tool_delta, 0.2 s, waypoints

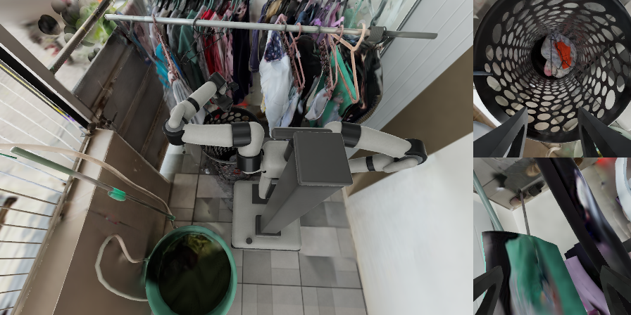R 387 978 574, 5 62 78, -86 -37 35, 89. L -76 826 721, 19 97 17, 70 -1 -71, 45. Camera 1606, -2 89 45, 100 2 0

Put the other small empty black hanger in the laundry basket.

L511493434500516502501
